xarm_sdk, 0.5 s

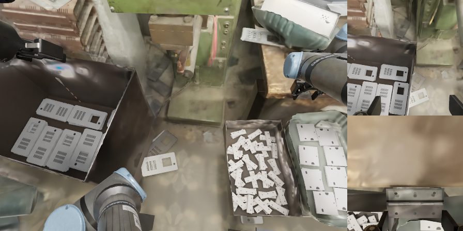R 590 -417 16, -9 0 -100, 9 -100 -1, 71. L 371 372 425, 48 3 -88, 4 -100 -1, 87. Camera 81 -16 771, 43 15 -89, 15 -98 -9
right.set_servo_cartesian([589.6, -417.2, 16.0, -179.5, 5.3, 4.9])
right.set_gripper_position(690)
left.set_servo_cartesian([371.3, 372.2, 425.2, -179.4, -28.5, 2.0])
left.set_gripper_position(848)

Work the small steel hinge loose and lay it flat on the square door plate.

right.set_servo_cartesian([580.0, -418.2, 19.4, -179.6, 6.4, 4.9])
right.set_gripper_position(301)
left.set_gripper_position(849)
